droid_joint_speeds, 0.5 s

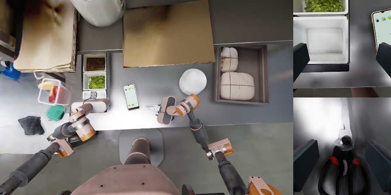R joints 116 -84 -114 -102 29 112 -37, 335 -148 51, 8 24 -97, 95 -32 -1, 53. L joints -112 -94 151 -124 -2 129 -62, 395 168 180, 31 -1 -95, -1 -100 1, 78. Camera 275 -73 1030, 14 -1 -99, -5 -100 0

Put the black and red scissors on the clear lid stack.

[-0.07, 0.03, -0.04, 0.09, -0.02, -0.18, -0.04, 0.41, 0.00, 0.00, 0.00, 0.00, 0.00, 0.00, 0.00, 0.00]
